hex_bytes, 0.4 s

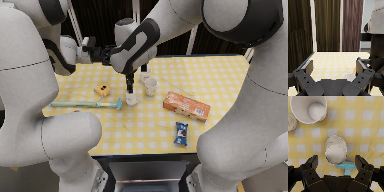R -70 620 600, 0 100 0, 2 0 -100, 74. L -112 524 726, 100 0 2, 2 0 -100, 85. Camera 739, -1 76 65, 100 1 0

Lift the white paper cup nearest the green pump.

80180094C80080080021E800800800800800800000
